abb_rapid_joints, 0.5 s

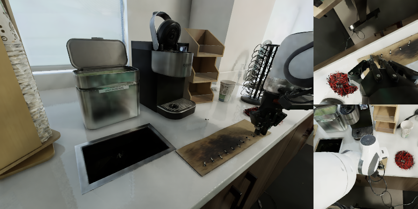R joints 18 -4 -35 -154 -5 152 15, 394 -117 23, 0 -1 -100, 48 88 0, 22. Camera 262 484 331, 74 -53 -42, -56 -83 4
MoveAbsJ [17.9,-3.8,-35.3,-154.1,-4.7,151.5,15.1], vmax, fine, tool0;
g_MoveTo 22.1;

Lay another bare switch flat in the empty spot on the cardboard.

MoveAbsJ [15.9,-15.1,-31.3,-150.1,-11.5,137.1,19.6], vmax, fine, tool0;
g_MoveTo 27.4;
